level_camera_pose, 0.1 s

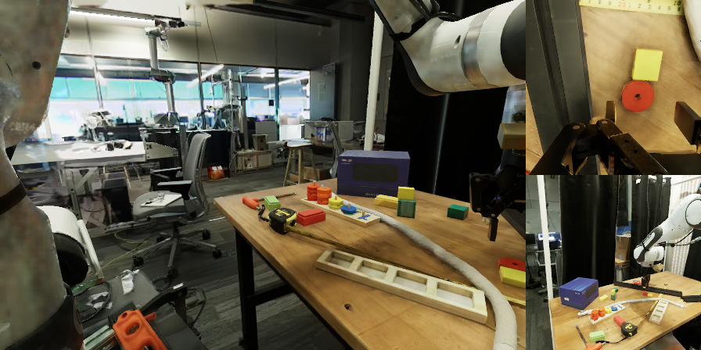R 383 194 362, -1 100 0, -84 -1 54, 56. Camera 246, -1 22 98, 100 3 0
R596548340499600500416499554056

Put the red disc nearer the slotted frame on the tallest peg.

R596553340500600500416500554056
